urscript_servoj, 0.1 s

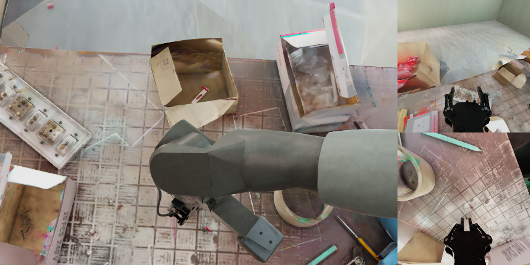R joints 99 10 -119 -95 -35 -56 41, 330 1 22, 1 0 -100, -81 59 -1, 13. L joints 12 64 -22 -125 -81 54 13, 471 333 212, 80 -23 -56, -26 -96 2, 70. Camera 149 -22 949, 31 3 -95, 9 -100 0
servoj([1.7311, 0.1757, -2.0710, -1.6518, -0.6116, -0.9740, 0.7178]) # right
rq_move(207) # right
servoj([0.2115, 1.1205, -0.3827, -2.1736, -1.4102, 0.9497, 0.2264]) # left
rq_move(0) # left

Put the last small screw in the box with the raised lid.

servoj([1.7130, 0.1723, -2.0746, -1.6471, -0.6247, -0.9644, 0.7186]) # right
rq_move(210) # right
